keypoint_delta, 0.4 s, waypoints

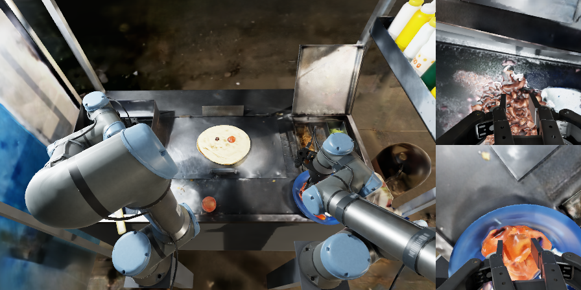R 351 900 393, 0 100 0, 60 0 80, 39. L -412 857 542, 0 100 0, 18 0 -98, 32. Camera 1181, -2 83 55, 100 2 0

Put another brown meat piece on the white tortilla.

R500500500503500503498500496 L428564455483500505520500496
